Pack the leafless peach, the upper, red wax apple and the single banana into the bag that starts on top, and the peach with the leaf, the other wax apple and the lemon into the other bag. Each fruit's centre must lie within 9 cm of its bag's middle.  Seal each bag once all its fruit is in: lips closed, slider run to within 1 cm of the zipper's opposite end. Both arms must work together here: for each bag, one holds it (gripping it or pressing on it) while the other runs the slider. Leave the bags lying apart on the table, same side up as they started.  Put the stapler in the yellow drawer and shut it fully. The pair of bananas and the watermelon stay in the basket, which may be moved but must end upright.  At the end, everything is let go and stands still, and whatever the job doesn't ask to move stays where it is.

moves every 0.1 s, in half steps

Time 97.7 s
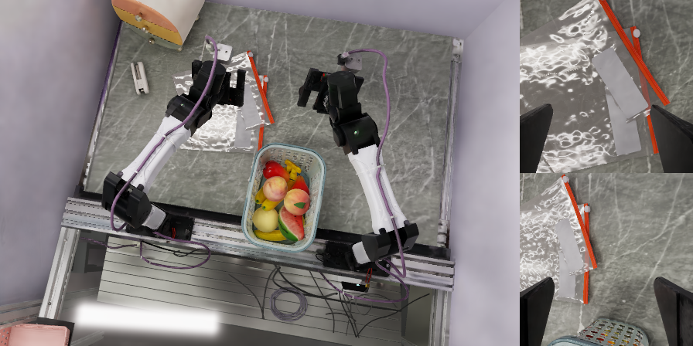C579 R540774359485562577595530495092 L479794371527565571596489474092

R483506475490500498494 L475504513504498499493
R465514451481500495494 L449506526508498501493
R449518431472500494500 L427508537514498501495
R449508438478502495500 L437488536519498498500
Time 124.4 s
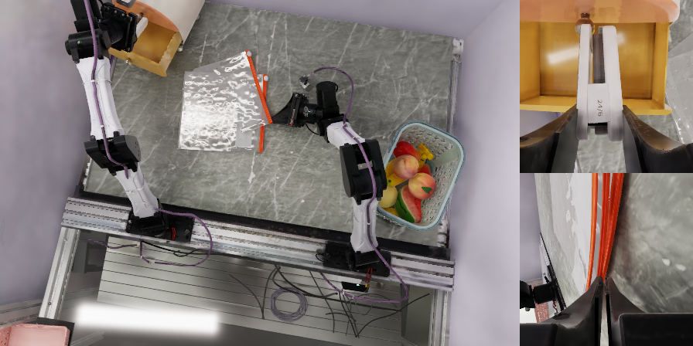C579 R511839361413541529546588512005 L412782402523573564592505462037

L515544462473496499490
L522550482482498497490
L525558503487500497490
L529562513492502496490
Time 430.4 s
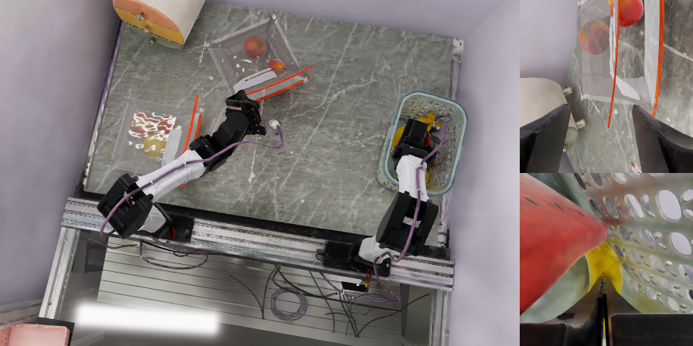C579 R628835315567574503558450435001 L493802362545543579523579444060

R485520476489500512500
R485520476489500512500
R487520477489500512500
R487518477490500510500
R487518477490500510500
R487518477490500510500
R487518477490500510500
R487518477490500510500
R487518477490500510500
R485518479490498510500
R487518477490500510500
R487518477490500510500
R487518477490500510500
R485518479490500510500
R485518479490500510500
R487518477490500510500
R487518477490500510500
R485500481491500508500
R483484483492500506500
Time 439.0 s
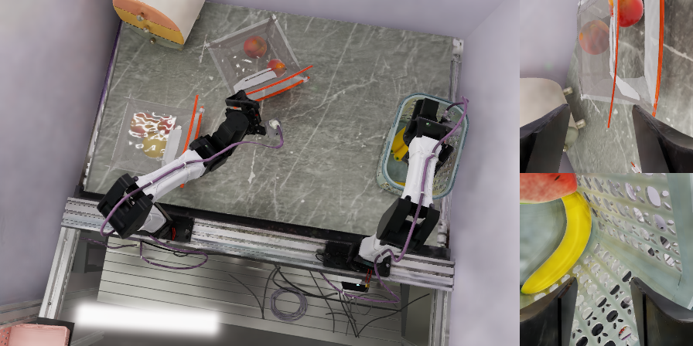C579 R621813311555582484560449438050 L493802362545543579523579444060

R501584502
R501566502500498497500
R503558497
R505552493
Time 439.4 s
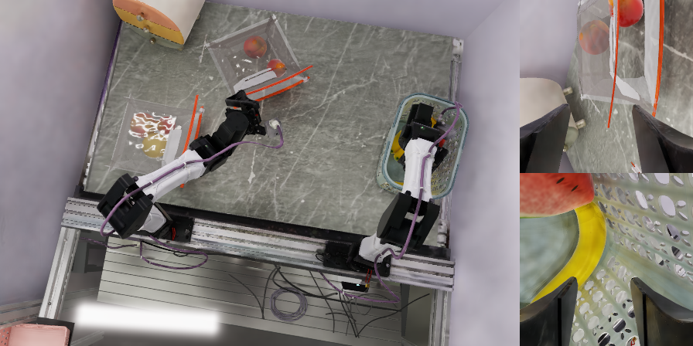C579 R621821312555582486559450437050 L493802362545543579523579444060

R506550488
R504540486494498499500
R505536483493498498500
R506534482493498498500
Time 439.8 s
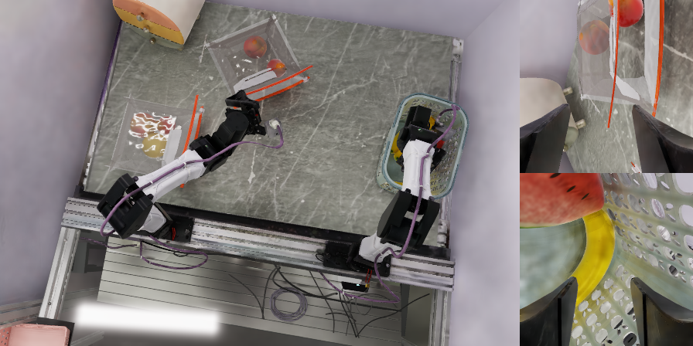C579 R621825313556582488559450436050 L493802362545543579523579444060

R508536478492498499500
R507536477490498500500
R509536477492500499500
R508532475493500501500
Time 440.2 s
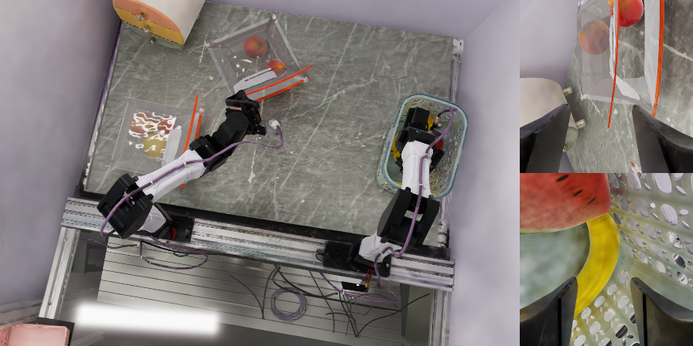C579 R621828313556582489560450437050 L493802362545543579523579444060

R507528474491500502500
R507522477491500502500
R504520479491500502500
R504520476491500502500
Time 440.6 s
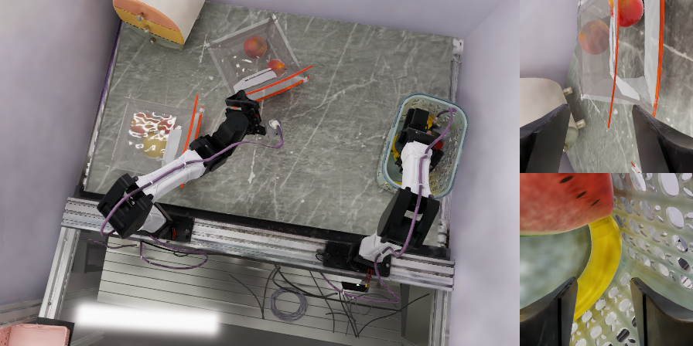C579 R622829313557582489560450438050 L493802362545543579523579444060

R504520476491502502500
R502516477493502501500
R501510486
R501504494
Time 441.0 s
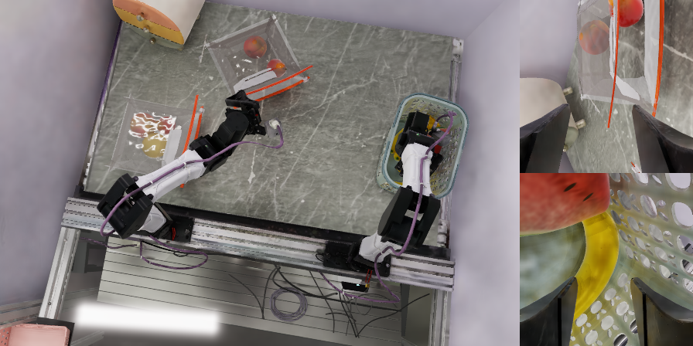C579 R622831310556582486560449439050 L493802362545543579523579444060

hold
hold
hold
hold
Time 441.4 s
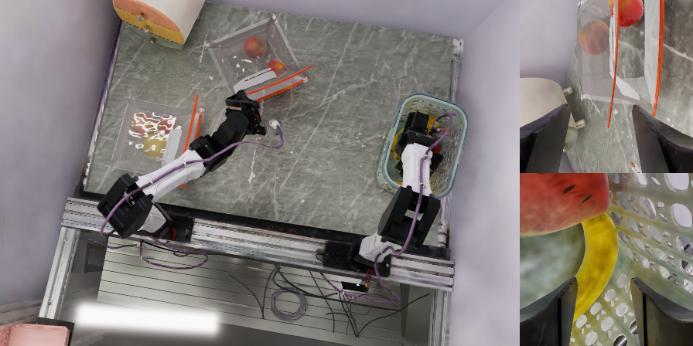C579 R622831310556582486560448439050 L493802362545543579523579444060

R505510496
R509520492
R512528490
R515528493
